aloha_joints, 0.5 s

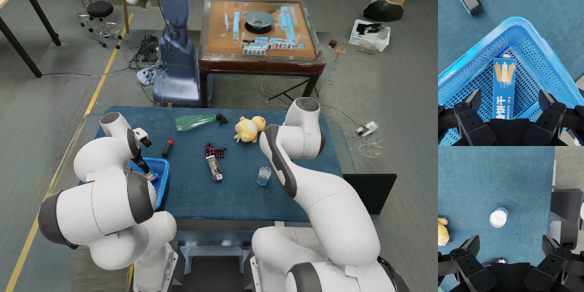R joints 1 -42 -1 -153 -1 114 45, 337 -251 318, 4 0 -100, -100 -1 -4, 85. L joints 24 -19 -5 -157 -9 134 23, 346 356 173, -3 -10 -99, -66 -74 10, 78. Camera -186 -10 1157, 56 1 -83, 5 -100 2
[0.420, -0.331, -0.085, -2.749, -0.161, 2.344, 0.393, 0.91, 0.019, -0.725, -0.018, -2.668, -0.016, 1.982, 0.784, 1.00]

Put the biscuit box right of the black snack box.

[0.509, -0.342, -0.049, -2.879, -0.029, 2.538, 0.486, 0.92, 0.019, -0.725, -0.018, -2.668, -0.016, 1.982, 0.784, 1.00]
